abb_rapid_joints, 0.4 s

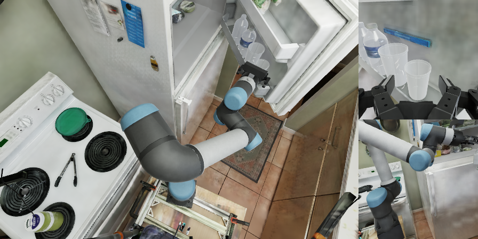R joints -225 -95 126 -191 -69 -7, 545 -237 402, 87 -38 -31, -40 -92 0, 72. Camera -115 -13 1074, 44 10 -89, 22 -98 0
MoveAbsJ [-225.5,-94.8,125.7,-191.4,-68.9,-6.9], vmax, fine, tool0;
g_MoveTo 71.7;

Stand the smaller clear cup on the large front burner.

MoveAbsJ [-226.4,-89.2,122.2,-193.1,-64.5,-8.7], vmax, fine, tool0;
